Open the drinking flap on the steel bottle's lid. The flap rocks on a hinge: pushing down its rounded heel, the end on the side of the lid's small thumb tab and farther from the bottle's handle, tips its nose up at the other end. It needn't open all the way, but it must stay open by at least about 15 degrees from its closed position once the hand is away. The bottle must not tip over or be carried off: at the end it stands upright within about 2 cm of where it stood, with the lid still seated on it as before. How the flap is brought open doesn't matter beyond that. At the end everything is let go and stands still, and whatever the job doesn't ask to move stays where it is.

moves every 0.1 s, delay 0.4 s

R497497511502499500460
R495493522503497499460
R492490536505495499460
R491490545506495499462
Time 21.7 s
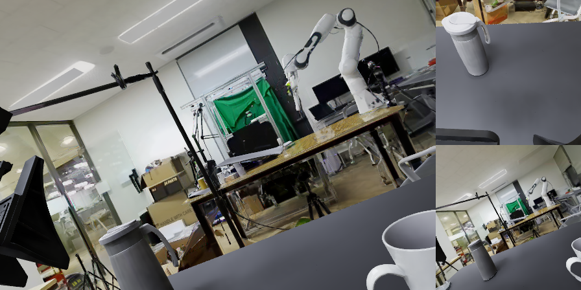C499 R443510334529568567593497463074

R491492545505495499484
R491493544506495499500
R491493545506496499500
R491493543506496499500
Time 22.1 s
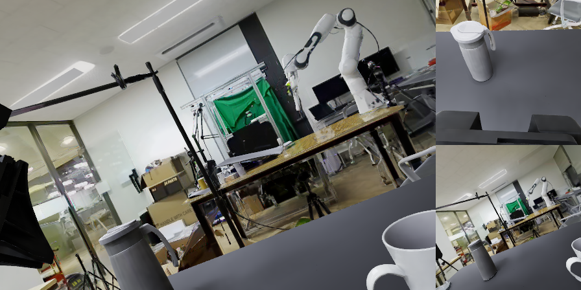C499 R441507340527565571594497467008

R490494546506496499500
R490496546507495499500
R491497544506495499500
R491499544506495500500
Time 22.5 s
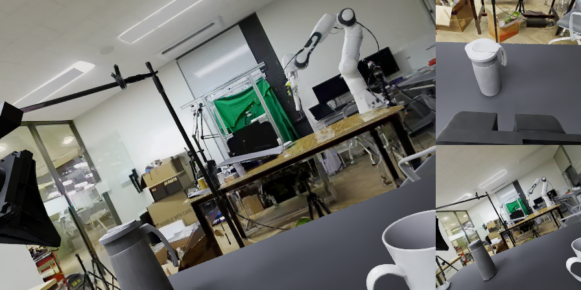C499 R439505352524561575596497472000

R490499542506495499500
R490500539505495499500
R490501533504495500500
R492502528503496500500
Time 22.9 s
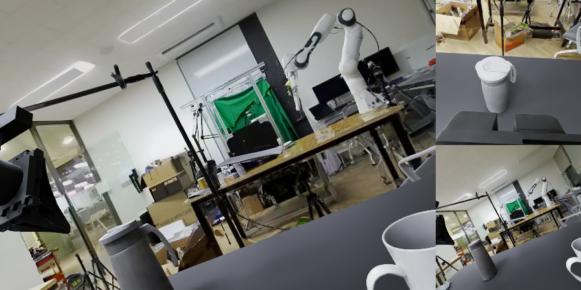C499 R436503366520556580597498477000

R493503523502496500500
R493505519502496500500
R492506517501496500500
R492507515500496500500
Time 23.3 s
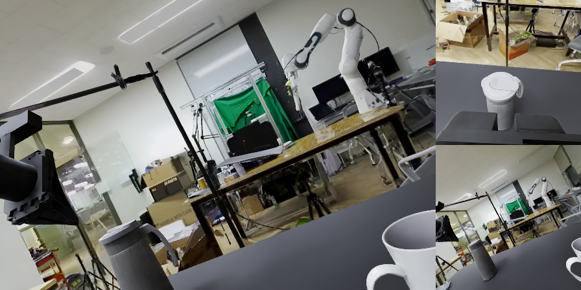C499 R435502378518550584598498480000

R493507515500497499500
R493508515500497499500
R493509514500497500500
R495508511
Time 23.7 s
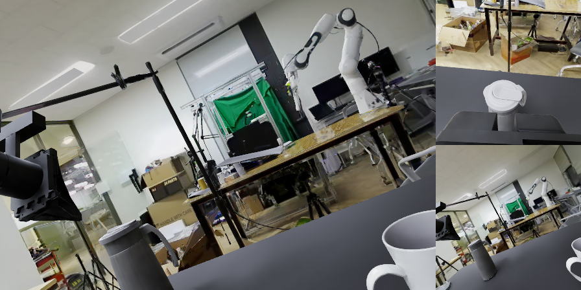C499 R434501383517548586598498482000

R496508508
R496508506
R496508506
R496508506
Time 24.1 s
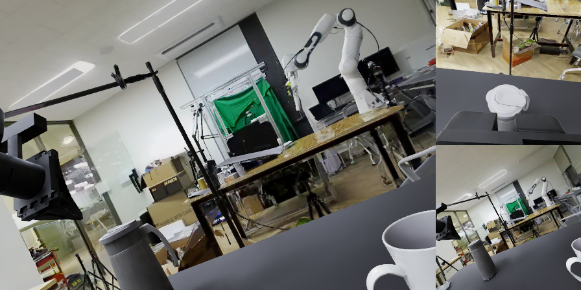C499 R433501386516546587599498483000

R496508505
R497506503
R498502501
hold
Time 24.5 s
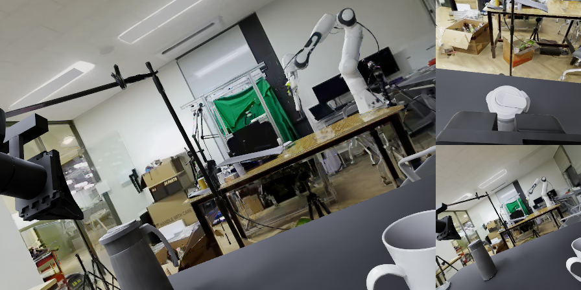C499 R433501387515546587599498484000

hold
hold
hold
hold
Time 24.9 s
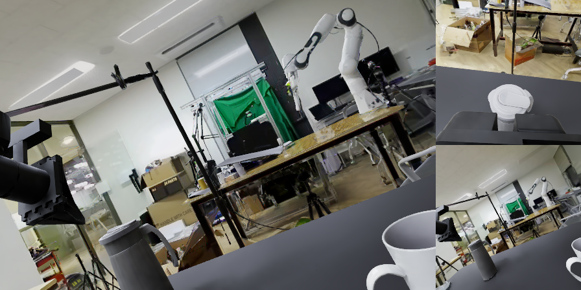C499 R432503388514547587599498485000

R500502514499499500500
R500503529
R500506535
R499516535495499500500
R499521533493499500500
R500519528493499500500
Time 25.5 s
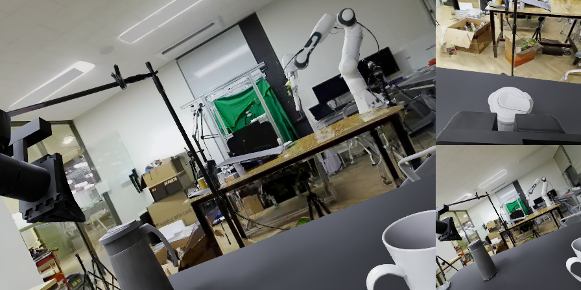C499 R432501391514545588599498485000

R501521523494500501500
R501524518494500501500
R501524511494500501500
R500524505494500501500
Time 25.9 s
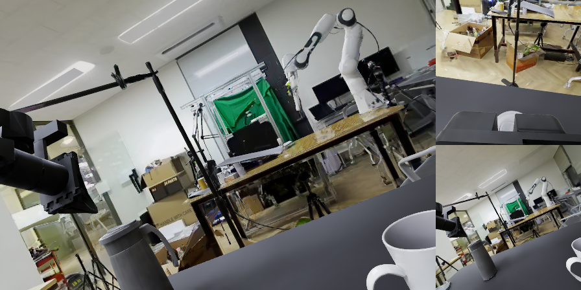C499 R432502406513544589599498487000

R499524499494500501500
R499522497496500501500
R499524497496500500500
R499526496496500500500
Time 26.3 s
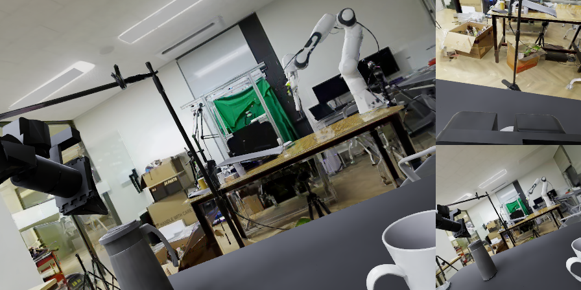C499 R433505413512545589599498488000

R499516497
R500508498
R502503496
R502502494
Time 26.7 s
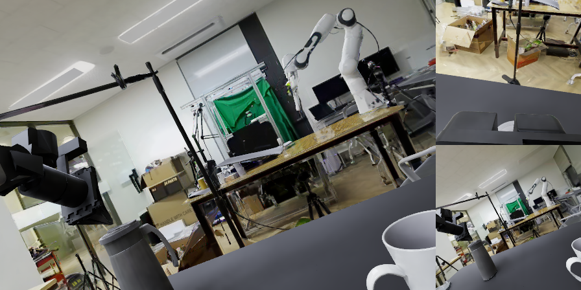C499 R433512413512548587599498488000

R502495492
R502488492
R502479490
R502472490
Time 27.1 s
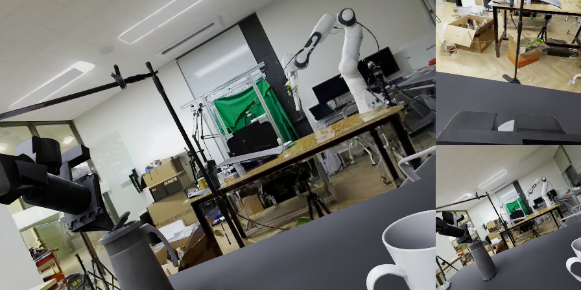C499 R432514414511548587599498489000

R501472480
R500479469495501501500
R498490459493501501540
R498488455494501501540
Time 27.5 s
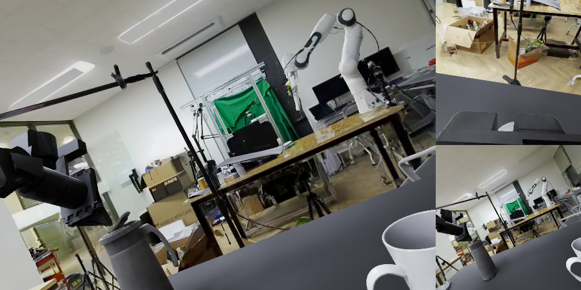C499 R432509414511546588599497488000

R498483457497501501540
R499480465499501500540
R500486471499501500527
R500493476499501500515
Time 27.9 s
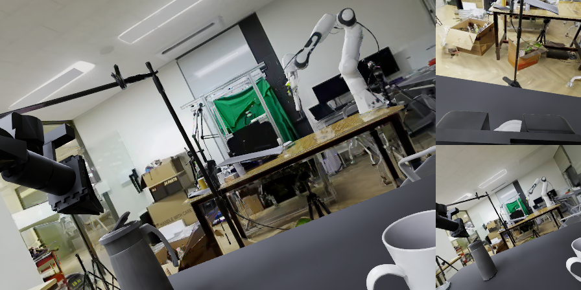C499 R431503408511548587599497489019

R501499478
R501499481
R501494483
R501491483
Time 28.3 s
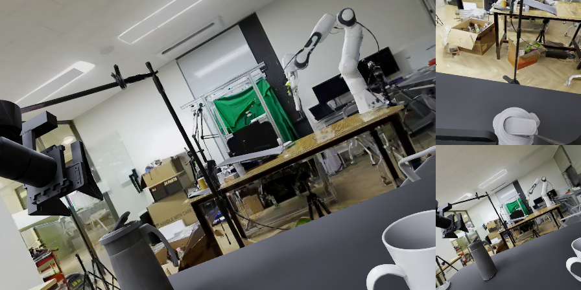C499 R430497400511547587599497489075

R501489482
R501489484
R502491487
R502493490
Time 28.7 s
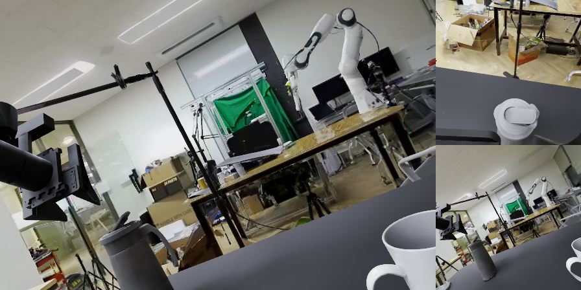C499 R430498396511550586599497489073

R502496491
R502496492
R502496492
R502494493
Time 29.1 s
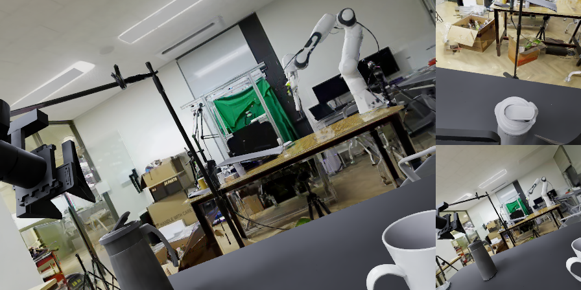C499 R429496394511549587599497489073

R502494496
R502496498
R502500500
R502503501
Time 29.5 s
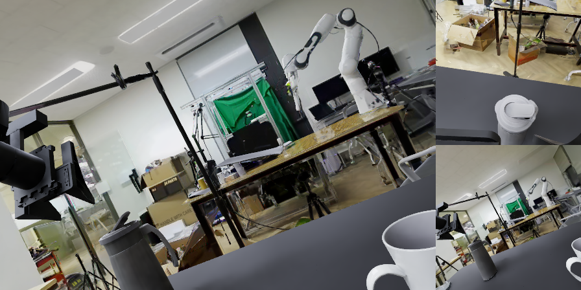C499 R429496392511549586599497489073

R501503501
R500503501
R500503501
R500503501
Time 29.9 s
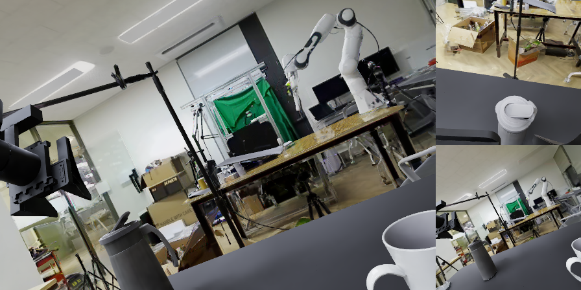C499 R429495391511548587599497489073

R500503501
R500503501
R500503501
R500503501
R500502501
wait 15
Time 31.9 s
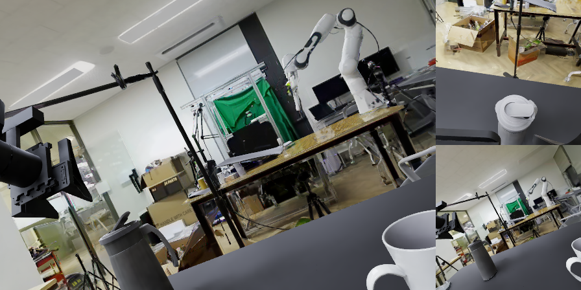C499 R429495392511549587599497489073

done
